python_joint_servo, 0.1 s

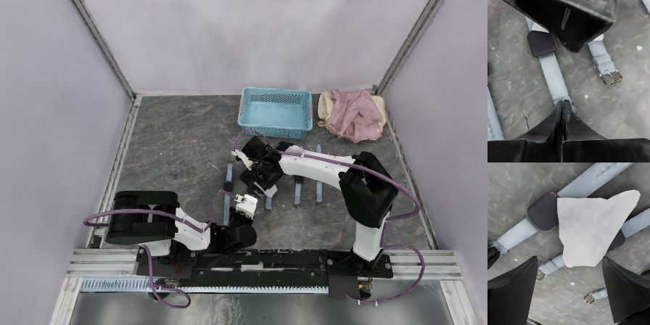R joints 51 111 78 -41 1 0, 242 -4 48, 17 21 -96, 78 -63 0, 73. L joints -83 92 17 34 -54 -35, 155 48 23, 85 -35 -40, -38 -93 0, 2. Camera -128 25 869, 50 6 -87, 6 -100 -3
right.servo_j([0.891, 1.937, 1.355, -0.721, 0.017, 0.005])
right.gripper.move(0.073)
left.servo_j([-1.444, 1.603, 0.293, 0.589, -0.941, -0.606])
left.gripper.move(0.002)

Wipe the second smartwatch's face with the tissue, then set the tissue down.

right.servo_j([0.864, 1.869, 1.219, -0.606, 0.068, 0.142])
right.gripper.move(0.074)
left.servo_j([-1.444, 1.610, 0.290, 0.573, -0.917, -0.605])
left.gripper.move(0.001)
